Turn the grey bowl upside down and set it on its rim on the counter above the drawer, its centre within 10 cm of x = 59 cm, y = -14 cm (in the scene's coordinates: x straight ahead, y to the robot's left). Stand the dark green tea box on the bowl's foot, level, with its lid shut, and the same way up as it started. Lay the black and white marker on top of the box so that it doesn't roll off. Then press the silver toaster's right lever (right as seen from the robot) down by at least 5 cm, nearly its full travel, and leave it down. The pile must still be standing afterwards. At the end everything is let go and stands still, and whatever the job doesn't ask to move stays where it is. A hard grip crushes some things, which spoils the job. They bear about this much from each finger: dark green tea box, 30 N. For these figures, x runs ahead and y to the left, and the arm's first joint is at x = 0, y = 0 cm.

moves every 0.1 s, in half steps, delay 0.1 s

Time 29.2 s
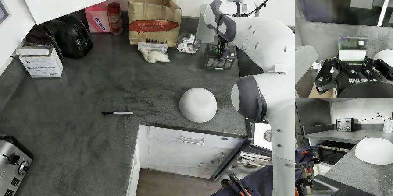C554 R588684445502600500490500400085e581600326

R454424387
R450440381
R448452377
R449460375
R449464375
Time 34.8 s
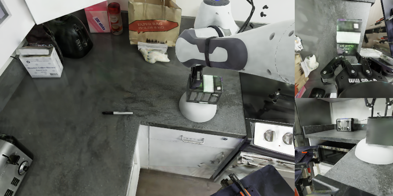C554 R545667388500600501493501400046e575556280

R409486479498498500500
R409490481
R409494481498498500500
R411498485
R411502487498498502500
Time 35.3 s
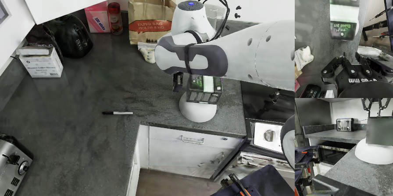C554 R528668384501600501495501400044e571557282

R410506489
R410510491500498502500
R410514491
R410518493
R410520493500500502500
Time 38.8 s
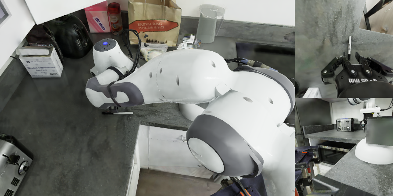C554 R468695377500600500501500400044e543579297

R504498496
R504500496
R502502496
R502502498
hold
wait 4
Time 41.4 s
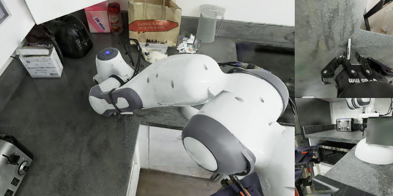C554 R470704375501600499501499400044e541582299

R489510509
R492504508
R494500506
R496498502
hold
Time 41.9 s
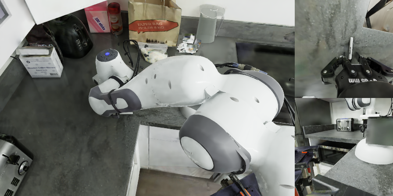C554 R469706376500600500501500400044e541583300

hold
hold
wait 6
R502500498500500498460
R502500498500500498460
R504500498500500498460
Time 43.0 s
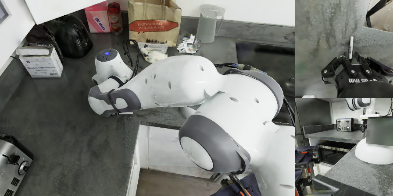C554 R468706377500600500501500400037e540583300

R504500498500502498468
R504500500500502498477
R504500500500500500486
R504498500500500500490
R504498500500500500490
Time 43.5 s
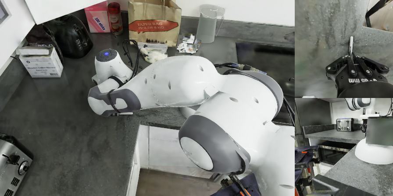C554 R468706376500600500501500400010e540583300

R504498500500500500490
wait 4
R506484500
R510468501
R520442501
R530422502
R546416504
R562418507500500500490
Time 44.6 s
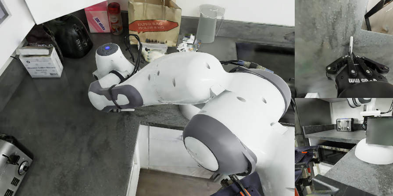C554 R471699378501600500499500400010e543580298

R571426512
R577432512
R577436512498498502490
R576438510
R574438510
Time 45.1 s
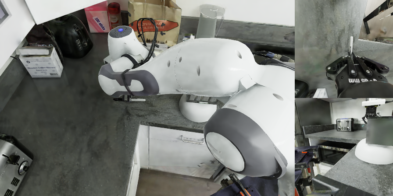C554 R484686382502600500497500400010e550572295

R570438510500498504490
R570436510
R568436510
R568436510498498504490
R568438510
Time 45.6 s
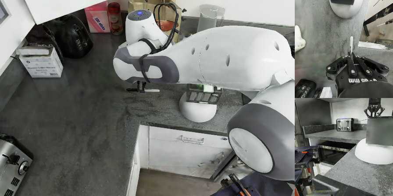C554 R498675386502600501495501400010e558566291

R570444510
R572448508498498506490
R576456506500498506490
R580460504
R582470500500498506490
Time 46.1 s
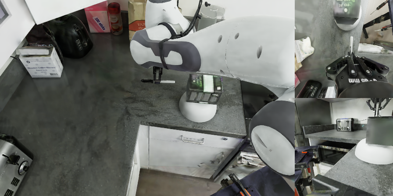C554 R513665389502600500493500400010e564562287

R584474496
R584484494
R585488492500498506490
R585494492
R585498492500498506490
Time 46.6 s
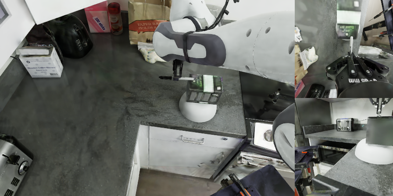C554 R531662390502600499492500400010e571558284

R582500494
R582500496504498506490
R578500498504498506490
R570500500506498506490
R552498503506498506490
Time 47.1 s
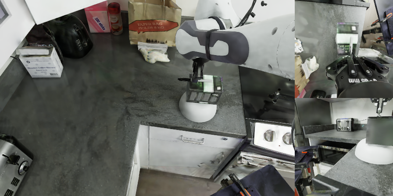C554 R550663388503600497490497401010e575556280

R540502504508496506490
R530504508508496506490
R526506507508496506490
R522504509506496504490
R511500511506496504490
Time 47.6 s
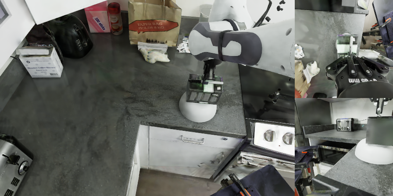C554 R559664387502600497488497401010e578555279

R501502512508496504490
R495508514508494504490
R495512514508494504490
R495510514506494504490
R493510514506496504490
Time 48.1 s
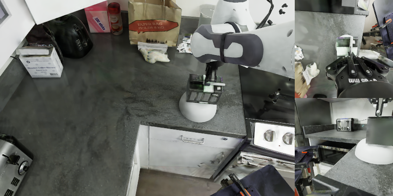C554 R561666387502600497488497401010e578555279

R493512518506496504490
R493510518508496504490
R493508520508496504490
R493506520506496504490
R493504518506496504490
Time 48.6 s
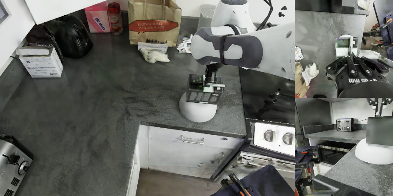C554 R561667386502600497489498401010e578555279

R493504518506496504490
R493504518506496504490
R495504516504496504490
R495504512
R496502508
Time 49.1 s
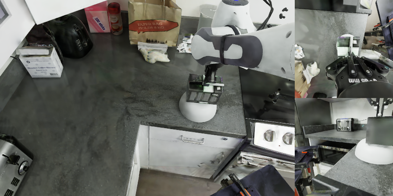C554 R560667388501600499490499401010e578555279

R496502506
R498502504
R498502504
R498502502
hold
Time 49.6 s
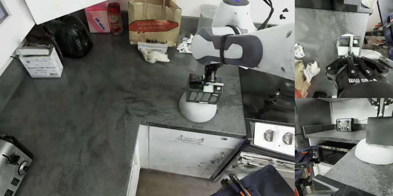C554 R560667388500600500491500400010e578555279

hold
hold
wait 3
R500502498500500500520
R500500498500500500520
R500494498500500500519
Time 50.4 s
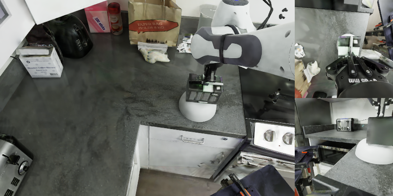C554 R560668389500600500491500400015e578556280

R502486498500500500511
R498466498
R496446496
R475440481500500502500
R454438464500502506500
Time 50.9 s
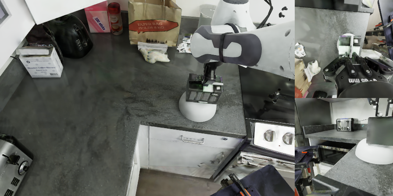C554 R559666390500600500491500400030e578556279

R435450446500502508500
R425460438500504508500
R424470430502506508500
R424476426502506508500
R426478428502506508470
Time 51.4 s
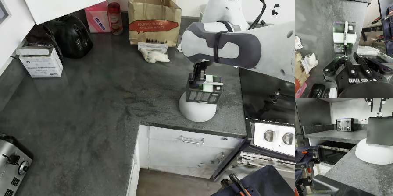C554 R546662384495600499492499400030e578554275

R428478430503506510470
R427480434505506510473
R427480434505508510483
R427480434505508512492
R427480434505508512500
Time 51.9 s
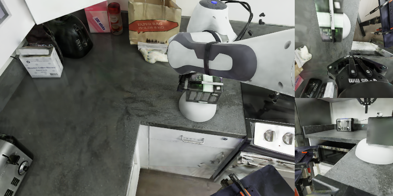C554 R530661374489599499492498400000e578553270

R429480436505508512500
R429480436505506512500
R429480436505506512500
R429482436505506512500
R429482436505508512500
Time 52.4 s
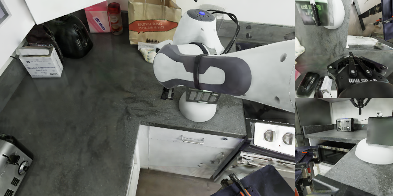C554 R515661364481598500491498400000e578552265

R429482438505508512500
R429480438505508512500
R429480440505506512500
R429482440505506512500
R429482442505506512500
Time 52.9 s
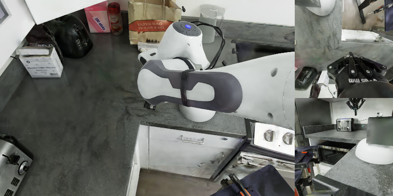C554 R499661355474596502490499401000e577552263

R429482444505506512500
R429482444505506512500
R427484446503506512500
R427486448503508512500
R424488452503508512500
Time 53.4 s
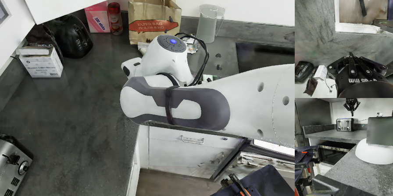C554 R484660346466594504489500401000e575552261

R422490454503506512500
R420492456503506512500
R418494458503506512500
R416492460503506510500
R414492461501504510500
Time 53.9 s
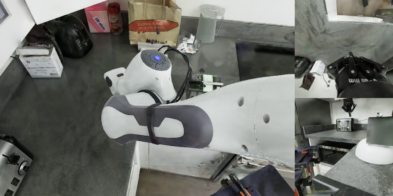C554 R469661338460591506487501401000e571552262

R410490463501504512500
R408488467501504512500
R406490467501506512500
R406490467501506512500
R404490465501504512500
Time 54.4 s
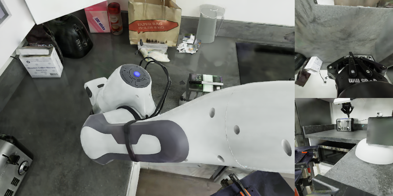C554 R453662331454588507486501401000e566554264

R404490465501504512500
R404488467501504514500
R404488467501504514500
R404490467501504512500
R404490465501504512500
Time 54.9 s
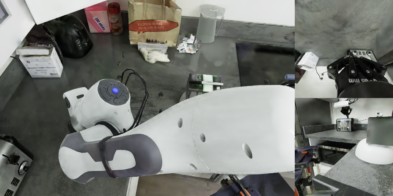C554 R436662324448585508485501401000e558557268

R402490465501504512500
R402490467503504512500
R402488467503502512500
R402488467503502512500
R429488478504502508500
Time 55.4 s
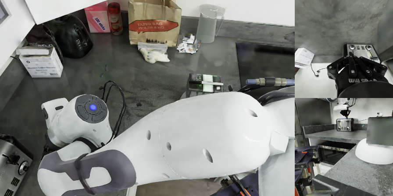C554 R420663317442581509484499401000e549561271

R435488483504502506500
R441486485504502506500
R441484485504502506500
R453484487504502506500
R458484490504502506500
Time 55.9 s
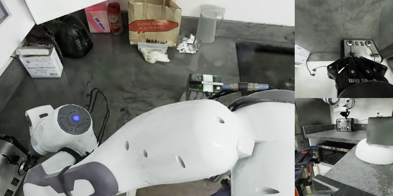C554 R409664313439579509483499401000e543565272

R462484490504502504500
R466482490504502504500
R468482490504500504500
R470482490504500504500
R472482491504500504500
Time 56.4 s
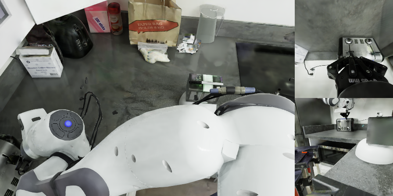C554 R404664312437577510483498402000e539567272

R472482491504500504500
R473482489506502504500
R478482491
R484482493
R490482495
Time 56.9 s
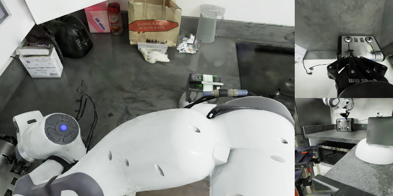C554 R400665311436576511482499402000e537569271

R492482498
R494480498
R492480498
R494482496
R498488496
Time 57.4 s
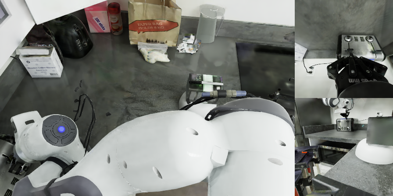C554 R399664311435575512482500402000e536569271

R502492498
R506496498
R506496500
R506496498
R506498498
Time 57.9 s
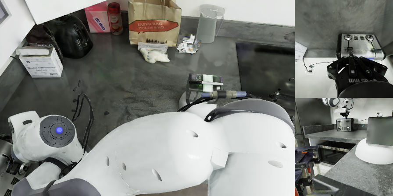C554 R399662311435575512482500402000e536569270

R506500496
R506502496
R506504496
R506504498
R504502498
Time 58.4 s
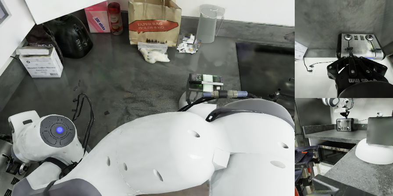C554 R399662310435575512482501402000e537569270

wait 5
R494502500
R490502501
R474506503498502498500
R460508504
R452516505
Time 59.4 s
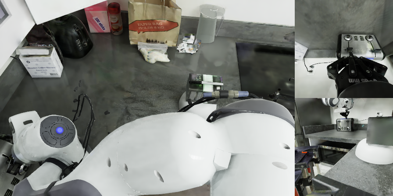C554 R399662310436576512481500402000e536569270

R450524507500502500500
R458538508
R466546508
R472552509
R473554511
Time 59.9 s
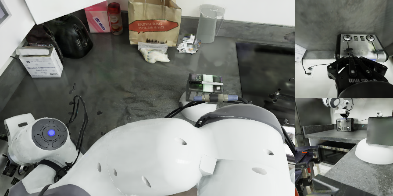C554 R396666310437577512480500402000e533572269

R474558509
R474558509
R474546509
R474542509
R474536509502498506500
